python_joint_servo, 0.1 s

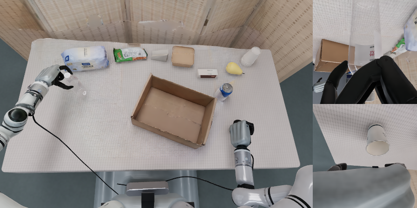R joints 22 -72 -7 -120 -52 94 -107, 313 -433 150, 13 -63 -77, 98 20 0, 81, tips -3 87 133, -11 152 143, -18 80 87, -32 84 75, -49 86 65. L joints -31 -65 -45 -74 23 7 35, 528 364 184, 16 -75 -64, 98 20 1, 56, tips 21 87 127, 42 134 145, 31 82 79, 47 86 69, 60 82 57. Camera 148 4 969, 33 -4 -94, 2 -100 4
right.servo_j([0.380, -1.258, -0.119, -2.093, -0.911, 1.649, -1.872])
right.gripper.move(0.081)
right.move_thumb(-0.003, 0.087, 0.133)
right.move_index(-0.011, 0.152, 0.143)
right.move_middle(-0.018, 0.080, 0.087)
right.move_ring(-0.032, 0.084, 0.075)
right.move_little(-0.049, 0.086, 0.065)
left.servo_j([-0.534, -1.142, -0.780, -1.299, 0.397, 0.127, 0.613])
left.gripper.move(0.056)
left.move_thumb(0.021, 0.087, 0.127)
left.move_index(0.042, 0.134, 0.145)
left.move_middle(0.031, 0.082, 0.079)
left.move_ring(0.047, 0.086, 0.069)
left.move_little(0.060, 0.082, 0.057)

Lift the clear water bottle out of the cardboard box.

right.gripper.move(0.087)
left.servo_j([-0.529, -1.160, -0.784, -1.292, 0.409, 0.129, 0.616])
left.gripper.move(0.031)
